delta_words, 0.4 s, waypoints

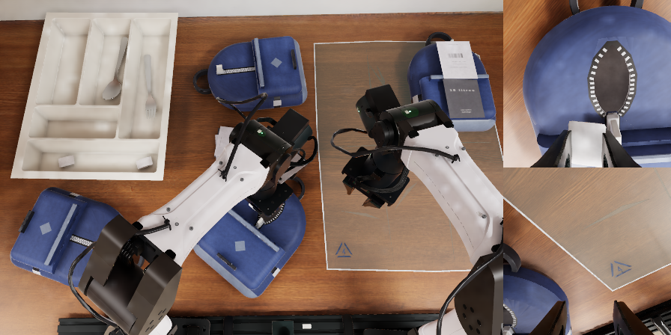R 193 769 205, -13 98 -17, 78 -1 -63, 31. L 3 782 203, -1 100 -3, 72 -1 -70, 20. Camera 896, -2 95 32, 100 2 0

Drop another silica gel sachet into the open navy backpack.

R right 0 tipaway 0 open 1 L right 25 down 8 tipaway 2 ccw 5 close 13
